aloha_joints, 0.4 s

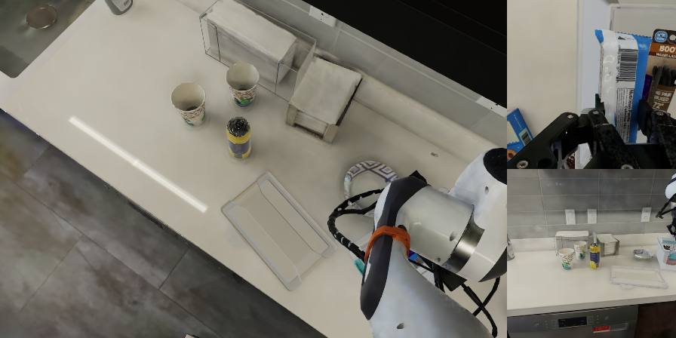R joints -2 11 -17 -115 -11 121 24, 520 -227 168, -15 -19 -97, 59 77 -25, 35. Camera 298 95 959, 31 11 -94, 35 -94 1
[-0.038, 0.187, -0.299, -2.004, -0.200, 2.107, 0.425, 0.40]

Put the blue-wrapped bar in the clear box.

[-0.044, 0.225, -0.295, -2.022, -0.198, 2.160, 0.461, 0.00]
